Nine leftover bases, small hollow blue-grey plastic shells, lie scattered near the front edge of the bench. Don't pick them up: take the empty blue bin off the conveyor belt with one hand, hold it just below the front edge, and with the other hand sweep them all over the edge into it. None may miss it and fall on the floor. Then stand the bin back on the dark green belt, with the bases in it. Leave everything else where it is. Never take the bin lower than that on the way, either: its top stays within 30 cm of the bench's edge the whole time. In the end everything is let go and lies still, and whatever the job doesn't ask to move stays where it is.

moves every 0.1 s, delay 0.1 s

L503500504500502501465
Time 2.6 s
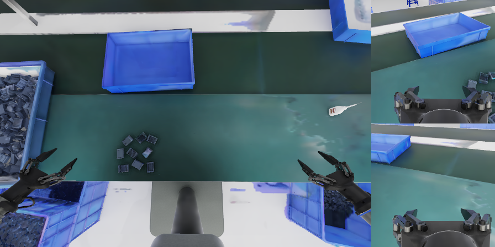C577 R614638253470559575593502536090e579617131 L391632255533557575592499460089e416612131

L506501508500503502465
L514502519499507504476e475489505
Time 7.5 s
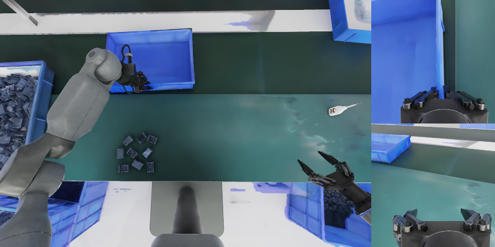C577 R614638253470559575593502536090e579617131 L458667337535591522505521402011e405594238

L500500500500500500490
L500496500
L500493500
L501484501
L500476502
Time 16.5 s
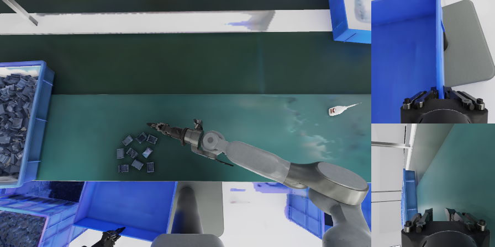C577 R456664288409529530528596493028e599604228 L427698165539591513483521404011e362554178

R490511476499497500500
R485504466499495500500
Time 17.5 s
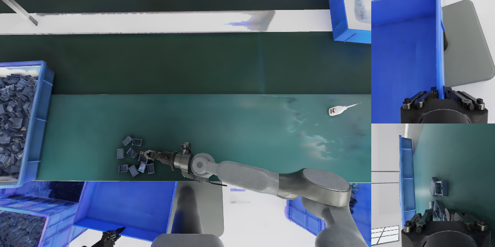C577 R443667255406529516529596497028e597609225 L427698165539591513483521404011e362554178

R482500457499495500500
R482499457499495500500
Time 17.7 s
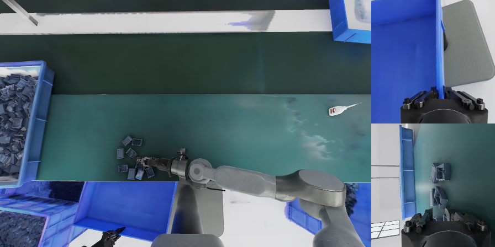C577 R440667247405529513529596497028e595610224 L427698165539591513483521404011e362554178

R482498457500494501500
R482499457500494500500e489505501
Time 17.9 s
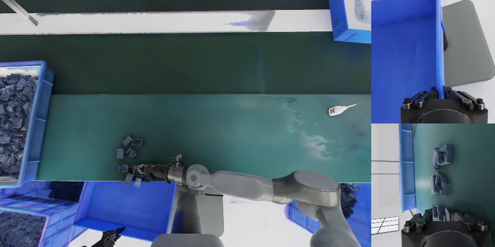C577 R437667239405529510529596498028e594612223 L427698165539591513483521404011e362554178

R483499458499495500500
R483498457500494501500
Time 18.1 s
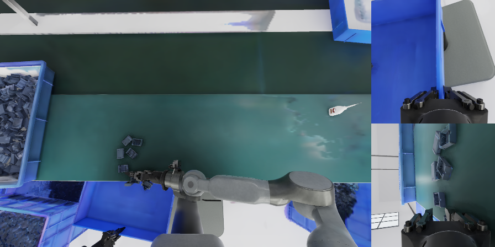C577 R434667232404529507529596499028e591613223 L427698165539591513483521404011e362554178

R487499468500495500500
R491499477499497500500
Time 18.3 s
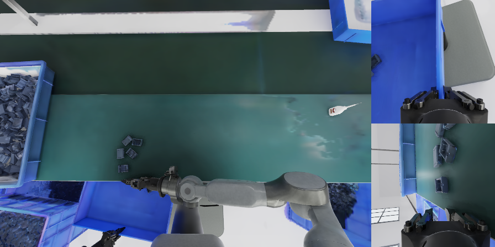C577 R430667223404529503529596500028e589615223 L427698165539591513483521404011e362554178

R495499489
R498500494
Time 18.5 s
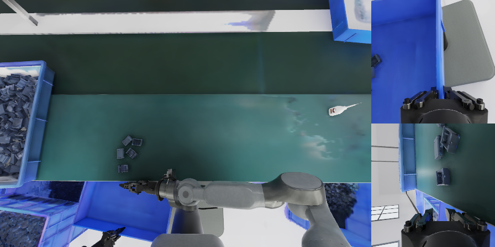C577 R429667221404529502529596500028e588615223 L427698165539591513483521404011e362554178

R500499498
hold
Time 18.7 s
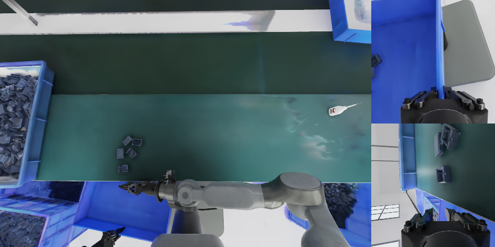C577 R429666221404528502528596500028e588616223 L427698165539591513483521404011e362554178

hold
hold
hold
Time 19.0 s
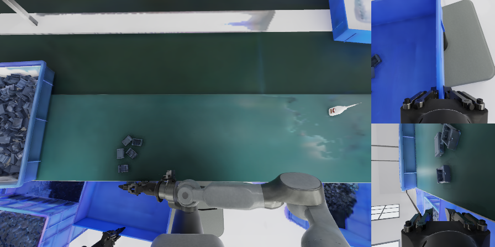C577 R429666220404528502528596500028e588616223 L427698165539591513483521404011e362554178

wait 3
R500494501
R500488504
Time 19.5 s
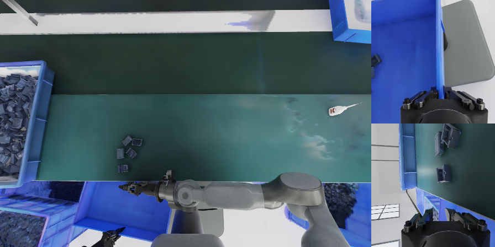C577 R429666220404529501529596500028e588615223 L427698165539591513483521404011e362554178

R499480516501502500500
R499476527501504500500
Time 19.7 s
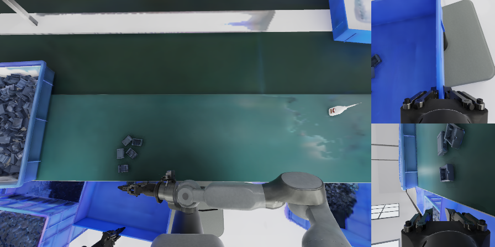C577 R429664221404529502529596500028e589615223 L427698165539591513483521404011e362554178

R497483543500505501500
R496493555500505501500
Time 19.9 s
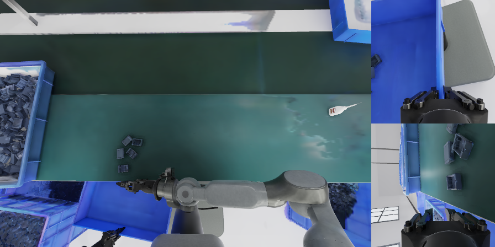C577 R429660226404529504529596499028e589613225 L427698165539591513483521404011e362554178

R496500563501505500500
R495499563501505500500
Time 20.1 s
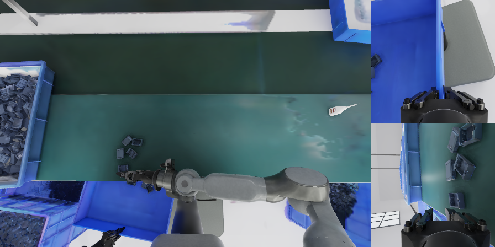C577 R428659237405529507529596498028e588612227 L427698165539591513483521404011e362554178

R495498563501505500500
R495497562501505501500
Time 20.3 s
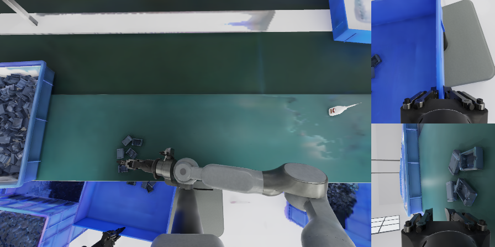C577 R427660249405529510529596497028e586611230 L427698165539591513483521404011e362554178

R495498563501505501500
R495499562501505500500
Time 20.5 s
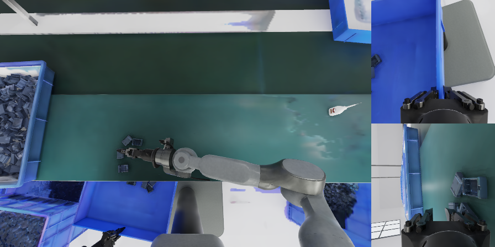C577 R426660261405529513528596496028e583610233 L427698165539591513483521404011e362554178

R494498561501505500500
R494497559501505500500
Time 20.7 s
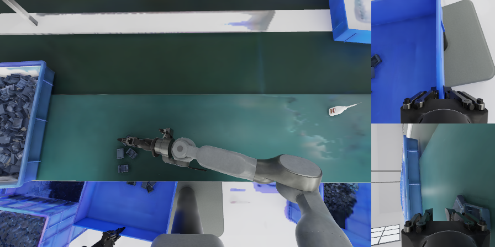C577 R425660276406529517529596495028e578609236 L427698165539591513483521404011e362554178

R495501547501504500500
R496505534500503501500
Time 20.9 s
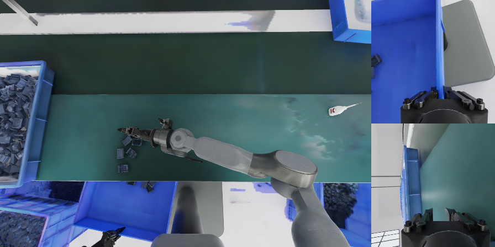C577 R424660284406529519529596495028e575609238 L427698165539591513483521404011e362554178

R497515514
R498522501
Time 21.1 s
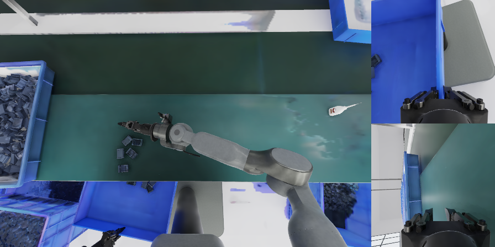C577 R423662289406528521528596495028e572609239 L427698165539591513483521404011e362554178

R495516481500499500500
R492508468500497500500
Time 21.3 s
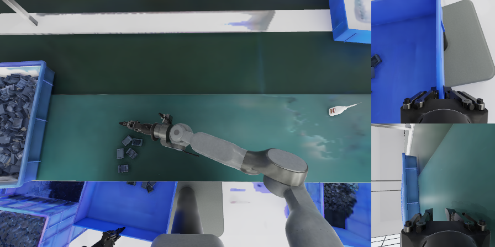C577 R423665289407528521528596495028e571610238 L427698165539591513483521404011e362554178

R490500460499496500500
R491500459499497500500
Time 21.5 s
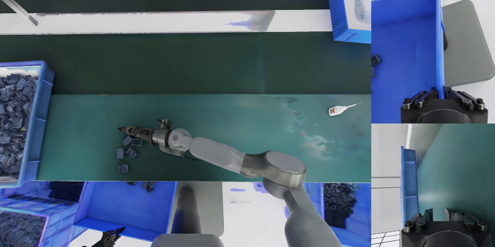C577 R421666282406528519528596496028e571611237 L427698165539591513483521404011e362554178

R491500458500497500500
R491502456500496500500
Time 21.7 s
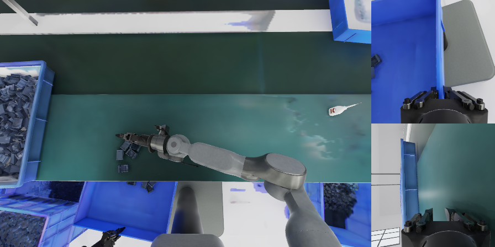C577 R419666272406529517529596497028e572612235 L427698165539591513483521404011e362554178

R490500456499496501500
R491501458499496500500
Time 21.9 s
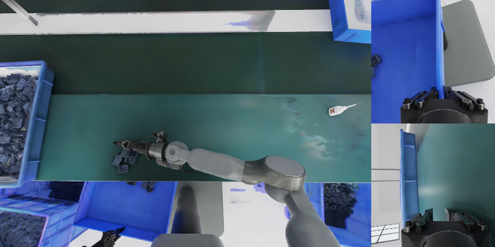C577 R418666265405528515528596497028e573613234 L427698165539591513483521404011e362554178

R491501457499496500500
R490500458500497500500
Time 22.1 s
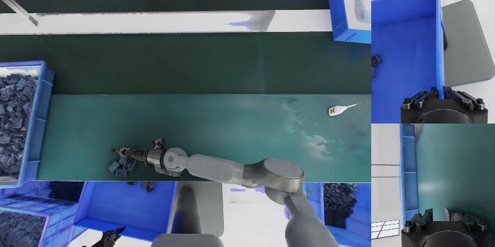C577 R416666257405529512529596498028e573614232 L427698165539591513483521404011e362554178

R490500457500496500500
R489499455499496501500
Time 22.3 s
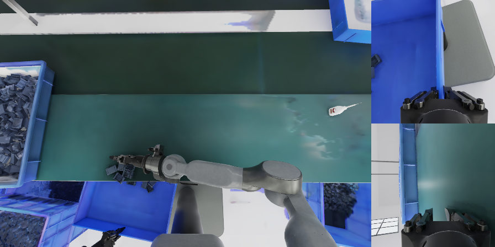C577 R415667249405529510529596499028e573616230 L427698165539591513483521404011e362554178

R489499457499497501500
R490499455499496500500
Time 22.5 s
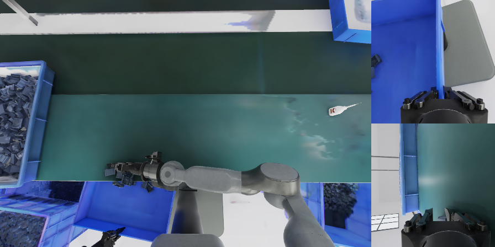C577 R413667238404529507529596499028e572617228 L427698165539591513483521404011e362554178

R490499457499496500500
R489499458500496501500
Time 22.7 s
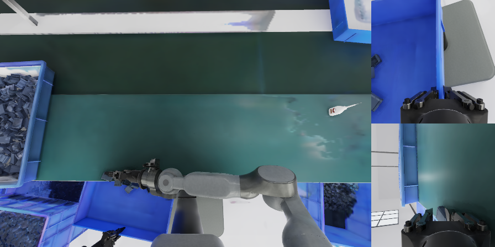C577 R411667232404529505529596500028e571618227 L427698165539591513483521404011e362554178

R491499467500497501500
R494499477
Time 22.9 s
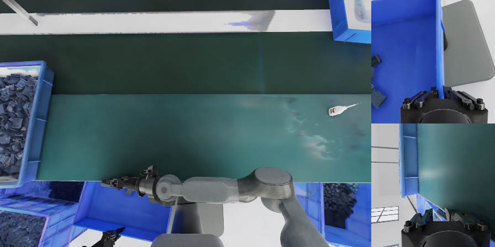C577 R410667224404528503528596501028e570620226 L427698165539591513483521404011e362554178

R497499490
R498499495
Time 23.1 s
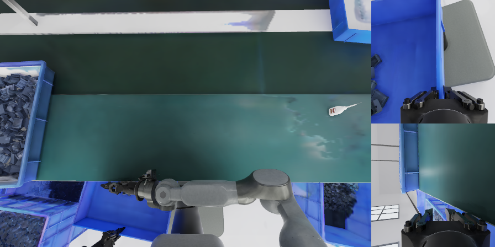C577 R409667221404528502528596501028e569620225 L427698165539591513483521404011e362554178

hold
hold
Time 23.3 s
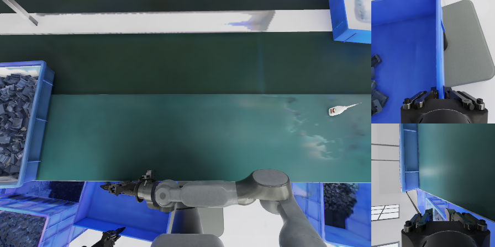C577 R409667220404528502528596501028e569620225 L427698165539591513483521404011e362554178

hold
hold
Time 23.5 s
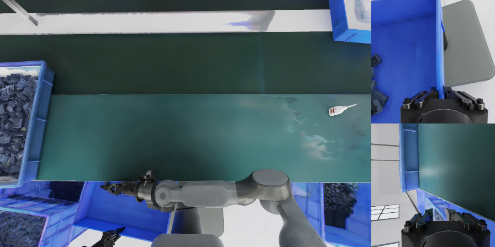C577 R409667220404528502528596501028e569620225 L427698165539591513483521404011e362554178

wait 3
R504497504 L500500495500499500490
R508495507500501499500 L500500490500498500490
R519490517500503499500 L499500478499496500490
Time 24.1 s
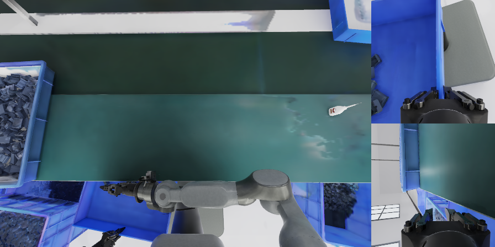C577 R409666220404528502528596501028e570620225 L427698164539591514484522404011e362554178

R527483526500505499500 L499500470499494500490
R538480533500506499500 L499501465499493500490
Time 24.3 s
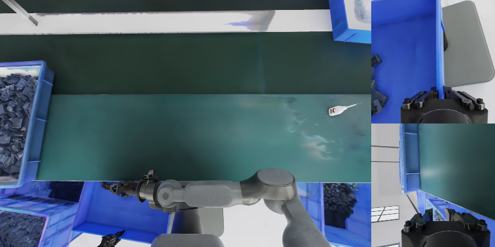C577 R413663223404529504529596500028e574619225 L427698160538591516487522403011e362556178

R543477535500507499500 L499501464499494500490
R551481533500509498500 L498498466499494500490
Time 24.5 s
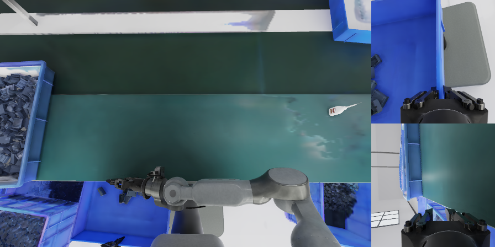C577 R420659229405530508530595498028e581616226 L427698153538591518493522403011e362559177

R554483527500509498500 L497494467499493501490
R558489519500508498500 L496483476499496501490
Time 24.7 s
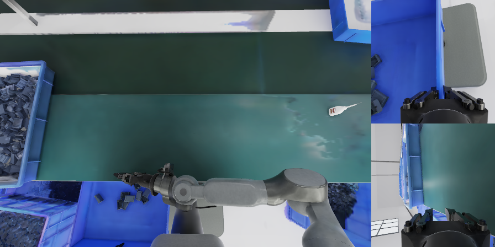C577 R430655235406531514531595496028e591612225 L427697147537591520498522402011e363561175

R560491515500509498500 L495473484
R562494511499509498500 L493460495
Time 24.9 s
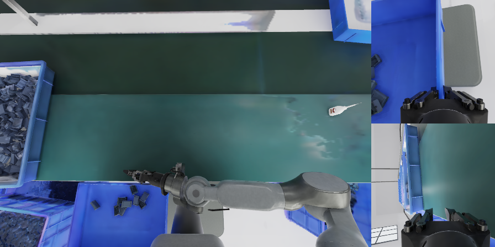C577 R441653238407532519531595494028e600608222 L426693143536591520500521402011e363560175

R562495508499509498500 L493452498
R563497509499510497500 L494449499
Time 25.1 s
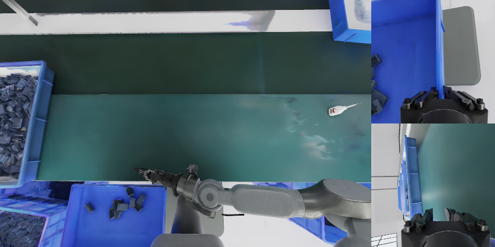C577 R456651241409533526532594491028e612601217 L424682142536591520499522402011e362551179

R563496508499509497500 L495448499
R563496508499509498500 L496452508
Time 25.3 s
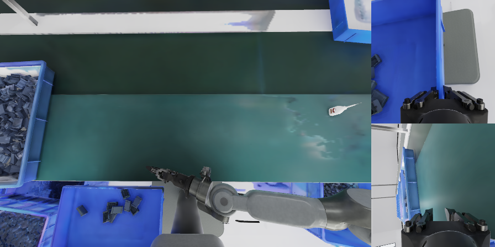C577 R465650242411534530533594489028e619597213 L423674142536591520499522402011e362544181

R563496509499509497500 L496458516
R563497507499509497500 L498470533e510461529
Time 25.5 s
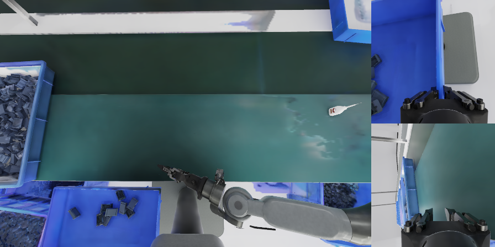C577 R480648243414536536533593486028e628587205 L421662145536591519499521402011e363533187

R563495508500510497500 L499480543e513462530
R564497508499510497500 L502489552
